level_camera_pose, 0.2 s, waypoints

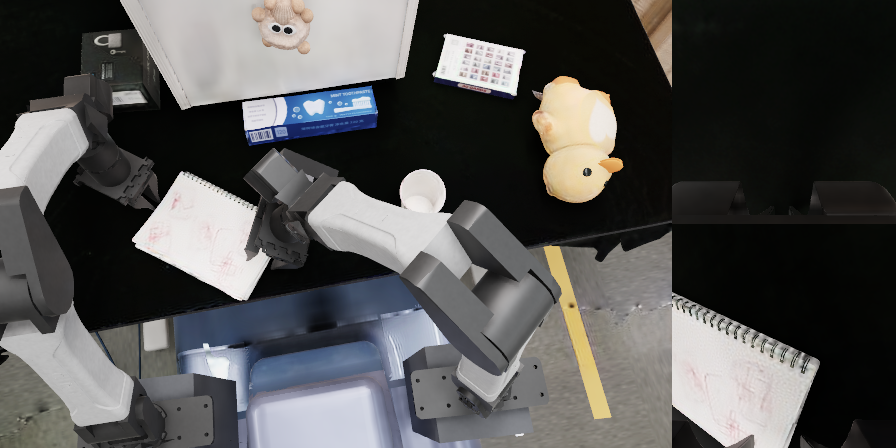R -132 807 213, -43 90 10, 87 44 -21, 40. L -323 817 318, -7 100 1, 45 2 89, 12. Camera 830, -2 95 32, 100 2 0
R467702303457590510587544479040 L419704329493600501545502589012

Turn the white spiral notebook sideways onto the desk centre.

R462696307451586514584551480039 L426704328504600499548499588012
